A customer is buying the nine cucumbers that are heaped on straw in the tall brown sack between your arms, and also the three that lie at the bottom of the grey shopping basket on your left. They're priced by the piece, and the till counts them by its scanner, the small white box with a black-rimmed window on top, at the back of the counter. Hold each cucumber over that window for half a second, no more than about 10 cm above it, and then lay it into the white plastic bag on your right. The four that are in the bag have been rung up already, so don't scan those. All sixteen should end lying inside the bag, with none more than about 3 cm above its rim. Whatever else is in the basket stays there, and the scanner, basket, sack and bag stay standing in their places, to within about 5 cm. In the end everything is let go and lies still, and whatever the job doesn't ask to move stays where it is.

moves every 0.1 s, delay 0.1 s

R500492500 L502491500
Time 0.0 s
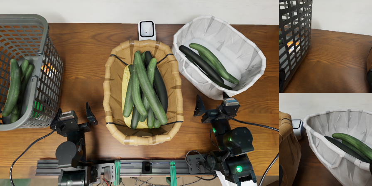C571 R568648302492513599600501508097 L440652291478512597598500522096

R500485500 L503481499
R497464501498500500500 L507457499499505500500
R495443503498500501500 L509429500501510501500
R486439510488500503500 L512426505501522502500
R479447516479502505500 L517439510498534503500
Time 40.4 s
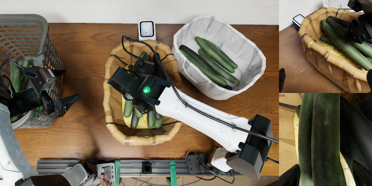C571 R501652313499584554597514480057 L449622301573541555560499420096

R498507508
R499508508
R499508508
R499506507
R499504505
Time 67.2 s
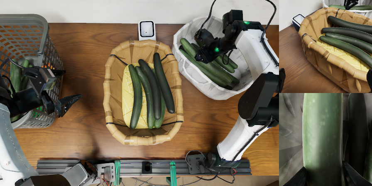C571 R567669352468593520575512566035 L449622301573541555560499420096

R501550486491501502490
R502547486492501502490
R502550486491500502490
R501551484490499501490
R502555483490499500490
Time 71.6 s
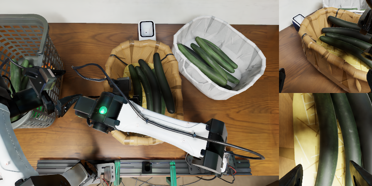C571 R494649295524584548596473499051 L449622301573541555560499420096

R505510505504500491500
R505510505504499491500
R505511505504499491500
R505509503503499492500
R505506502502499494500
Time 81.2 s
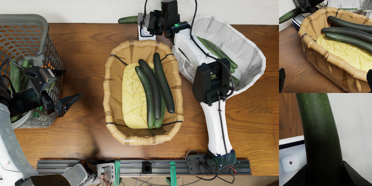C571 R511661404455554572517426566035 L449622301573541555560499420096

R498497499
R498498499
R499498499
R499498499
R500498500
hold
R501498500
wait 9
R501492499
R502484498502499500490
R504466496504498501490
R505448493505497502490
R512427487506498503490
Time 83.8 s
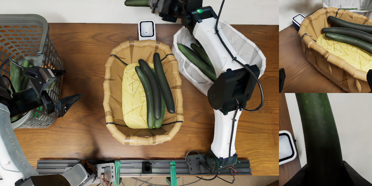C571 R525632396457549575523425562035 L449622301573541555560499420096

R569512465481515509490
R567518465480516509490
R567514464481516510490
R567508464482516510490
R566505464483516510490
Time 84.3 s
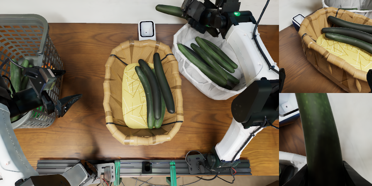C571 R560637381472567568546447571035 L449622301573541555560499420096

R565505464484516510490
R563511464484516510490
R562515465483515510490
R552531469485513509490
R543544475488511508490
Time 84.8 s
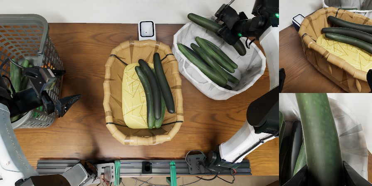C571 R590643366482580557567468567035 L449622301573541555560499420096

R523561483492506507490
R508570488494503506490
R498564491495500505490
R494558492495499505490
R495548495496499505490
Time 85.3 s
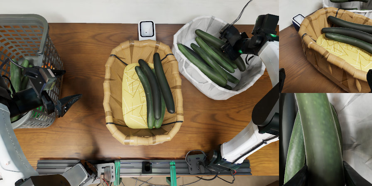C571 R597664363485582556572470563035 L449622301573541555560499420096

R495547495494499505490
R495546494494499505490
R495545495494499505490
R494544494494499505490
R494544494494499505490
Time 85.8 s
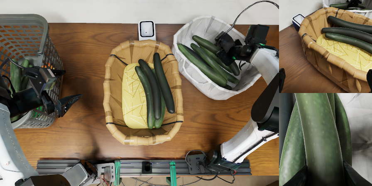C571 R597674363485582556572470563035 L449622301573541555560499420096

R494541493494499505490
R494538493494499505490
R494531493495499505490
R494527492494499505490
R493525492494499505490
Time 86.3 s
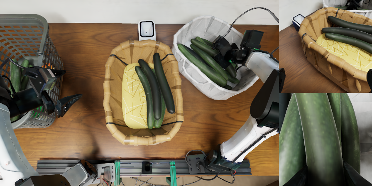C571 R597680364485581556572470563035 L449622301573541555560499420096

R494525492493499505490
R494525491493499505490
R494525492494499505490
R494523492494499504490
R495522492494499503490
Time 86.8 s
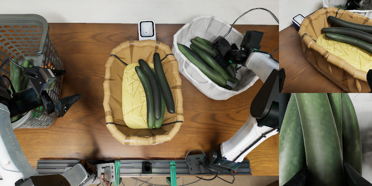C571 R597681364483581557572471563035 L449622301573541555560499420096

R496520491494500502490
R496520491494500501490
R496519491494499501490
R496519491494499501490
R498510495497500500514
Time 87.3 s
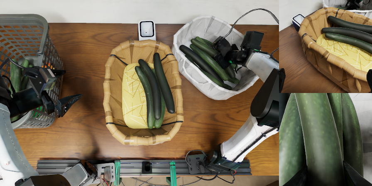C571 R597681364482581557573472563035 L449622301573541555560499420096

R500500500500500500513
R499500499500500500511
R496502497
R496493497
R496484497497499501500
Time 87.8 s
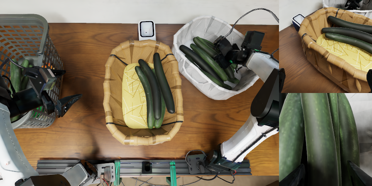C571 R598681364483580558573471562046 L449622301573541555560499420096

R497460498
R497438501499499500500
R497415503501499499500
R496396508505500498500
R487388508508502497500
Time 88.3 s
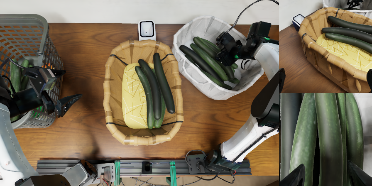C571 R597670360479587545574484565046 L449622301573541555560499420096

R477392502507505498500
R457417489504510499500
R445439480502515499500
R435459470498519500500
R434474464495522502500
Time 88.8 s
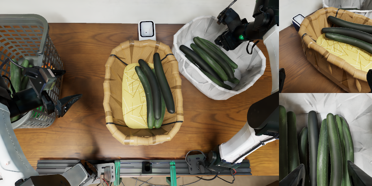C571 R576639357481587546578485561046 L449622301573541555560499420096

R437484463494524502505
R440489463494526502505
R441489464495527502500
R441488464496528502500
R444493466496528502500
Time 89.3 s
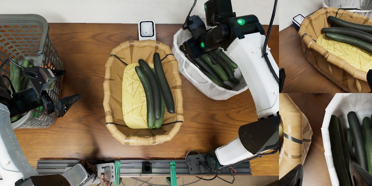C571 R547639343485591538588494547051 L449622301573541555560499420096

R447496469497528502500
R458499478499525502500
R465502485501523502500
R479503494501518501500
R488501497502514500500
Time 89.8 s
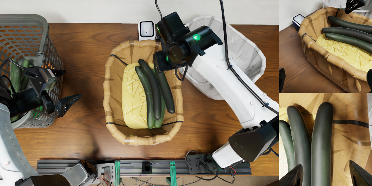C571 R523643329491594532597501525051 L449622301573541555560499420096

R497496502503510499500
R501493503504507498500
R503492504504504498500
R503492504504503498500
R503492504504502498500
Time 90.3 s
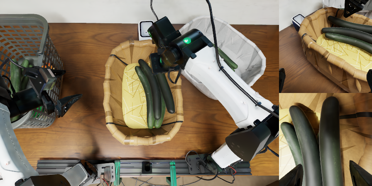C571 R521645329493595531598502517051 L449622301573541555560499420096

R502492504504502497500
R502492504504501498500
R501494503503501499500
R501497501
R500497501
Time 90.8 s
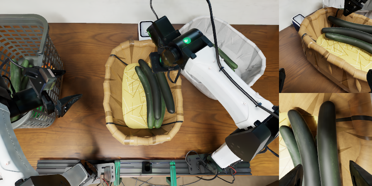C571 R522643330496594534599499515051 L449622301573541555560499420096

R500497500
R499498500
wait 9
R498505505500500498500
R497511511501500495500
R496522518501501493500
R497533522500502491500
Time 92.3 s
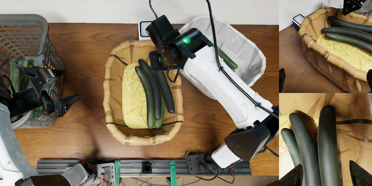C571 R521643331496593536599498515051 L449622301573541555560499420096

R500532517499502492500
R502525513500501494500
R502521510500501496500
R504524508499500496500
R506529505497500495500
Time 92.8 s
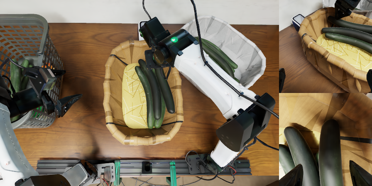C571 R519649338500592540599494514051 L449622301573541555560499420096

R508528502495500495500
R508527502495500495500
R507526502496500495500
R507527502496500495500
R508526501496500495500
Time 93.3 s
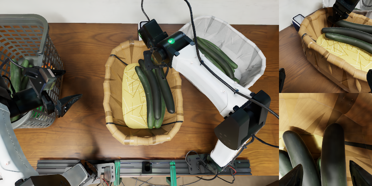C571 R518653339500592540599494514051 L449622301573541555560499420096

R508526501496500495500
R509526502496500495500
R509526502496500495500
R510524501495500495500
R510521500495500495500
